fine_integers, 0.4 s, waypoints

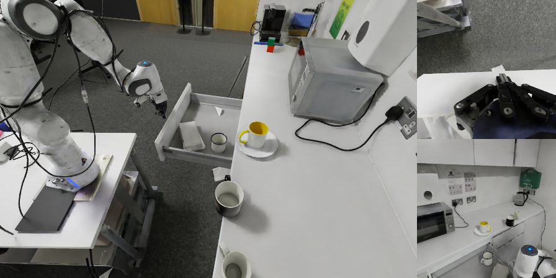R 329 379 -89, 7 7 -100, 20 98 8, 1. Camera 601 -458 629, -1 68 -74, 100 1 0
32892,37921,-8883,3202,30567,1131,94

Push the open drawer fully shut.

37857,36856,-8882,3173,30314,1215,82
